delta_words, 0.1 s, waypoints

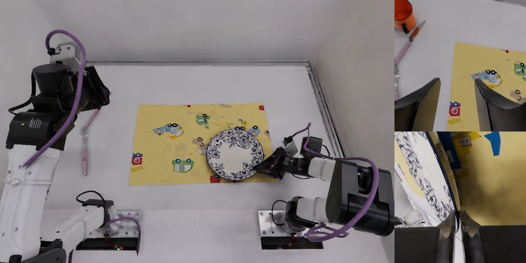R 226 817 303, -68 61 41, 53 79 -31, 5. L -276 507 412, -2 45 89, 98 -16 10, 42. Camera 851, 0 87 49, 100 0 0

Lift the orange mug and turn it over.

R left 7 up 54 away 6 ccw 1 tipleft 3 close 5 L left 19 down 32 away 38 tipnear 1 cw 3 tipleft 1 open 1
